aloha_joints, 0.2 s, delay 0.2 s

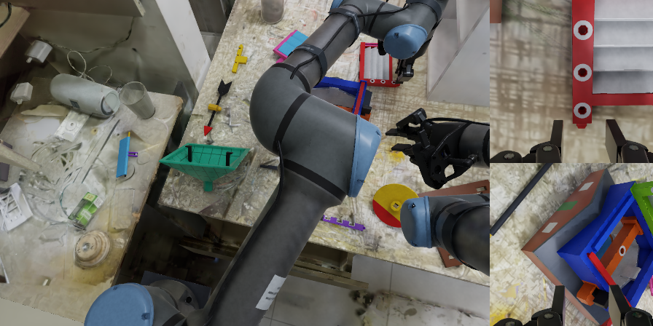R joints -75 -103 -142 7 115 -115, 468 -158 222, 36 53 -77, 56 53 63, 33. L joints -111 -167 -27 -75 88 -116, 787 -201 48, 1 -5 -100, 100 7 0, 32. Camera 91 7 885, 36 21 -91, 23 -96 -13
[-1.939, -2.908, -0.477, -1.306, 1.532, -2.023, 0.36, -1.316, -1.793, -2.472, 0.114, 2.006, -2.005, 0.37]

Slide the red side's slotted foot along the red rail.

[-1.939, -2.929, -0.474, -1.292, 1.532, -2.023, 0.37, -1.316, -1.793, -2.472, 0.114, 2.006, -2.005, 0.37]
